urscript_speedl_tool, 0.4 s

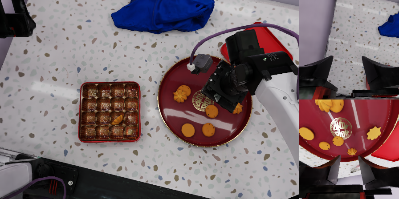R 232 651 150, -9 99 9, 55 -3 84, 56. L -336 516 309, 1 72 70, 100 -1 -1, 89. Camera 735, 1 98 21, 100 -1 0

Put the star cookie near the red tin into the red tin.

speedl(in_tool([-0.049, 0.038, 0.040, 0.01, -0.03, -0.02]), a=5) # right
rq_move(93) # right
speedl(in_tool([0.000, 0.000, 0.000, 0.00, 0.00, 0.00]), a=5) # left
rq_move(0) # left
